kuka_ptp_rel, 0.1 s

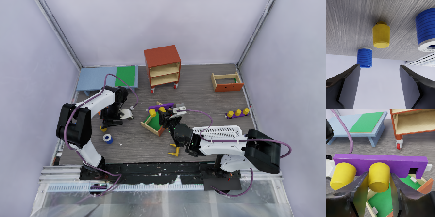R joints 66 73 27 45 46 15, 244 -21 208, 93 36 -1, 35 -90 -25, 29. L joints -19 100 67 -70 -19 54, 250 306 86, -9 37 -93, -96 -27 -1, 60. Camera -164 -24 929, 51 0 -86, -1 -100 -1

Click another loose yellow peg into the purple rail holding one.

R: GRIP(0.0)
L: PTP_REL {A1 0.16, A2 0.19, A3 -1.33, A4 2.06, A5 -0.09, A6 0.19}
L: GRIP(60.3)
